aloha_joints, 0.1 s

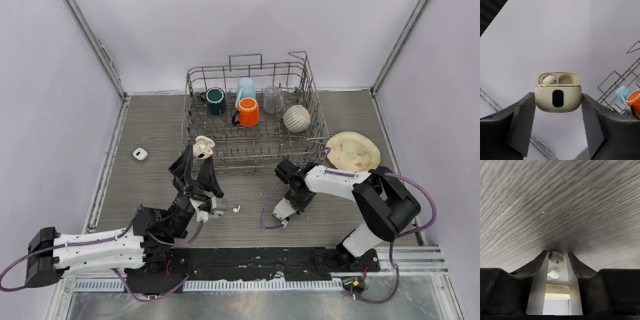R joints 39 90 44 -42 10 -99, 233 -200 12, 13 -11 -98, 67 74 1, 24. L joints -73 42 19 60 -34 82, 181 121 374, 71 -47 51, 8 -67 -74, 54. Camera -172 10 941, 51 2 -86, -1 -100 -3
[-1.272, 0.728, 0.337, 1.052, -0.588, 1.439, 0.61, 0.681, 1.578, 0.765, -0.729, 0.181, -1.729, 0.27]

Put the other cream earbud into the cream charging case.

[-1.272, 0.728, 0.337, 1.052, -0.588, 1.439, 0.48, 0.682, 1.578, 0.760, -0.736, 0.184, -1.729, 0.15]
